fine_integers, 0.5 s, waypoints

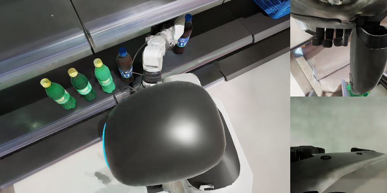R -28 -535 276, 25 -97 -3, -97 -24 -1, 62, tips -47 64 198, -47 142 205, -40 77 130, -64 82 125, -80 90 121. L 310 195 156, 84 -52 -15, 54 81 24, 104, tips 6 43 197, 11 170 209, 21 89 128, 40 92 130, 61 100 128. Camera 114 28 785, -6 -38 -92, -99 14 0
-2767,-53513,27571,14137,-11105,13767,6181,-4652,6373,19768,-4664,14200,20517,-3977,7695,12960,-6388,8195,12451,-8045,8970,12110,30959,19481,15638,6687,15930,-2246,10400,565,4349,19707,1066,16969,20885,2109,8917,12754,3983,9194,12952,6098,9967,12836

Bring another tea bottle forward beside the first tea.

-3069,-55726,23029,12770,-11862,12561,6816,-4643,6444,19755,-4659,14131,20507,-3977,7695,12960,-6388,8195,12450,-8045,8970,12110,30964,19484,15650,6687,15927,-2245,10400,561,4349,19708,1066,16969,20885,2109,8917,12753,3983,9195,12952,6098,9968,12833
